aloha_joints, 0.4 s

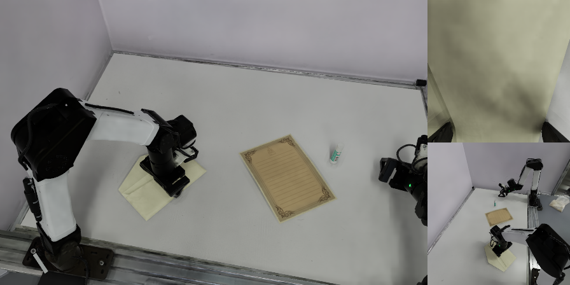R joints -4 98 22 45 -7 7, 381 -406 50, 85 5 -52, 3 99 15, 92. L joints -37 105 59 -43 -1 -2, 244 222 14, 1 2 -100, -59 -81 -2, 87. Camera -215 9 863, 59 10 -80, 16 -99 0
[-0.643, 1.838, 1.024, -0.751, -0.011, -0.029, 0.94, -0.071, 1.718, 0.385, 0.782, -0.114, 0.115, 1.00]

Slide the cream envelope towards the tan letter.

[-0.645, 1.846, 1.026, -0.749, -0.003, -0.029, 0.86, -0.071, 1.718, 0.385, 0.782, -0.114, 0.115, 1.00]
